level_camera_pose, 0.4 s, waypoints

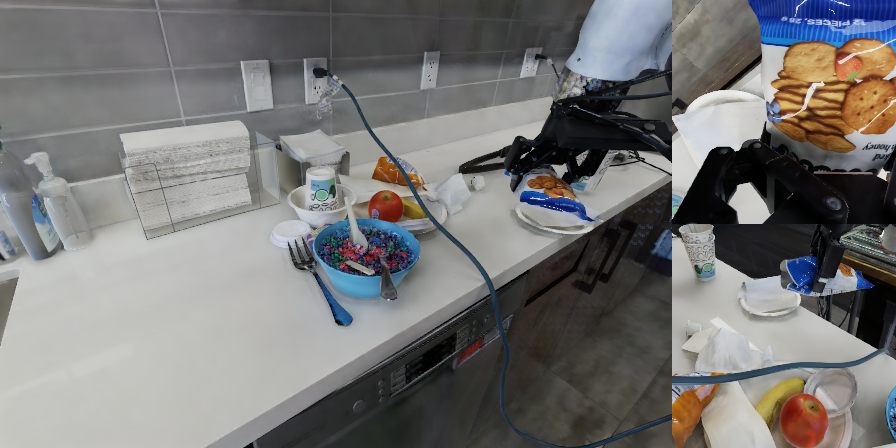R 376 254 565, 1 97 24, -99 -2 11, 81. Camera 367, 0 50 87, 100 0 0
R594564391501597524401498511081

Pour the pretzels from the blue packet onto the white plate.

R594564396511597521411500546062
